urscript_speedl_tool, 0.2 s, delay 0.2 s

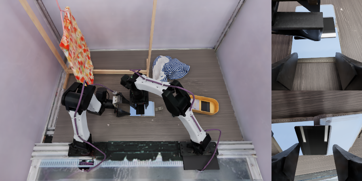R 12 941 422, 15 99 2, 99 -15 -2, 61. L -61 948 418, 99 17 -2, -2 1 -100, 71. Camera 968, -2 87 50, 100 2 0

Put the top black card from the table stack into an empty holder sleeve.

speedl(in_tool([0.004, 0.035, 0.000, -0.10, -0.01, -0.04]), a=5) # right
rq_move(80) # right
speedl(in_tool([-0.003, 0.000, 0.001, 0.00, 0.00, 0.00]), a=5) # left
rq_move(50) # left
